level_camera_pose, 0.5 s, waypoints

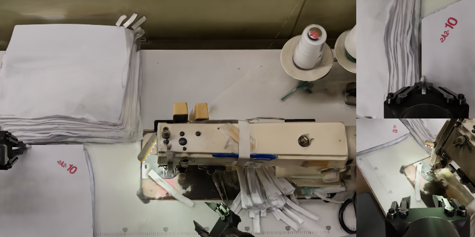R 55 1221 200, -40 76 51, 53 -26 81, 50. L -394 1306 384, 20 91 35, 1 36 -93, 9. Camera 1335, 0 94 33, 100 0 0
R514805300460576551553474581050 L401826346520591535501536407009

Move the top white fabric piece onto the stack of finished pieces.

L402815346521591535501536407000
